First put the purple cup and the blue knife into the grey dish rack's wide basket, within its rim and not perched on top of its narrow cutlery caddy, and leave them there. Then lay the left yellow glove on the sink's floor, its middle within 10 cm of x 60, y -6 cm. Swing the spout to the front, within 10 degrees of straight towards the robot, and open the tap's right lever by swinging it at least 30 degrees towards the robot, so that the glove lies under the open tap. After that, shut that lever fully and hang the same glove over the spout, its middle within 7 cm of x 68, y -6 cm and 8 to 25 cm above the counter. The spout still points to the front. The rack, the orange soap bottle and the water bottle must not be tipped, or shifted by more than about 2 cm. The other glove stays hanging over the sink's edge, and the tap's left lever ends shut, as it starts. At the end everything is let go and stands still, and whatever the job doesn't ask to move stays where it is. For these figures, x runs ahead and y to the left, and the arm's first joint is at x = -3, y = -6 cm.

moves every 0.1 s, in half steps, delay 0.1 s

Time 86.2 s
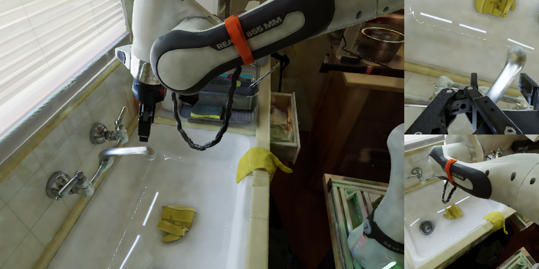C541 R462606379477597506508508401055e590520341

R452500566512448493500
R444502562510448494500
R441502561508446494500
R439502558507446496500
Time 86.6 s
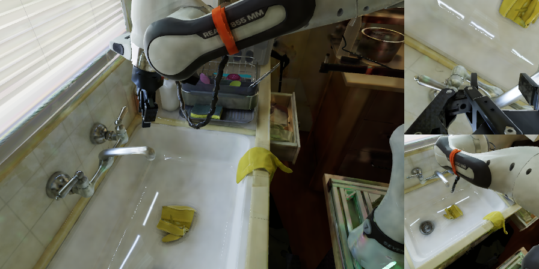C541 R460604390477597508534516407055e586522343

R439502558507446496500
R439506552507446496500
R440510548507446496500
R434520547507446496500
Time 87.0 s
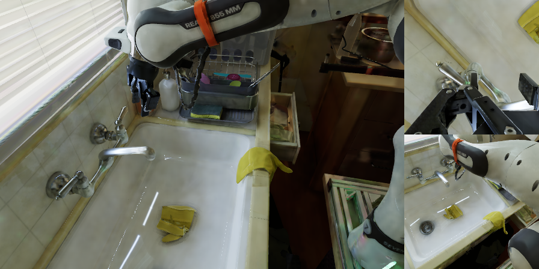C541 R455603400476597509558521421055e580526346

R429528550507446496500
R424540546507446496500
R421550541505446495500
R424562530505452497500
